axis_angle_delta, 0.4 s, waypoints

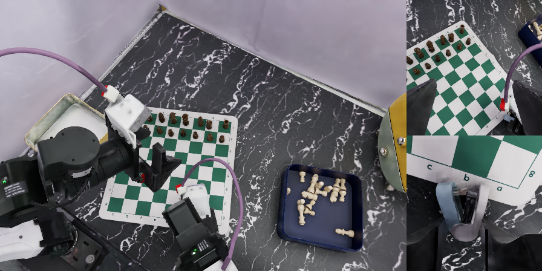R 173 28 22, 23 22 -95, 71 -71 1, 38. L 270 180 242, 88 -25 -40, -19 -96 18, 93. Camera 143 -8 768, 33 22 -92, 54 -84 -1

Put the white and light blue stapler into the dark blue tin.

right position: 0.2 0.1 1.0; rotation: -0.01 0.00 1.00 0.5; gripper: 0.0
left position: 0.0 0.0 0.0
